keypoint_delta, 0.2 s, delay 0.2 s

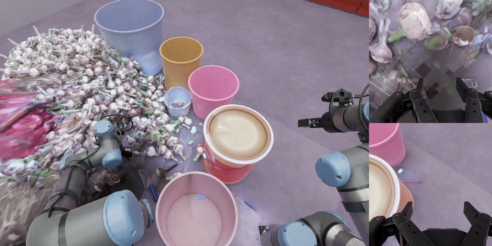R 493 647 442, 2 87 50, 100 -1 -2, 87. L -346 985 452, -1 100 0, 99 1 14, 59. Camera 1083, -1 82 57, 100 1 0

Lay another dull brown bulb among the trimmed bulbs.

L457527423488500541513500460
